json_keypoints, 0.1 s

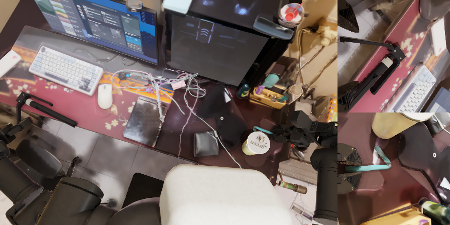R 472 -277 9, 10 49 -87, 98 -19 1, 13. L 206 731 41, 67 14 -73, 50 -82 29, 92. Camera 104 65 1052, 30 9 -95, 30 -95 0
{"right": {"points": [460.0, -335.4, 113.3, 455.6, -273.5, 9.3, 488.0, -279.6, 9.5]}, "left": {"points": [125.9, 713.8, 128.5, 234.0, 685.3, 57.4, 178.2, 777.1, 24.5]}}

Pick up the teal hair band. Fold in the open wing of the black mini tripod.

{"right": {"points": [460.0, -335.5, 113.3, 462.0, -274.7, 9.4, 481.6, -278.4, 9.5]}, "left": {"points": [133.1, 697.2, 112.6, 241.5, 669.0, 41.9, 185.0, 760.1, 8.1]}}
